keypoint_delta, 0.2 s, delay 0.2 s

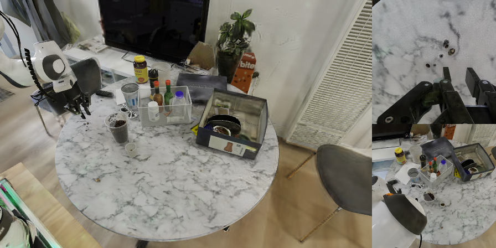R -465 675 739, 19 98 -11, 45 1 89, 27. Camera 735, 2 70 71, 100 -3 0

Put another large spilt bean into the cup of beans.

R495510507506498500511496497
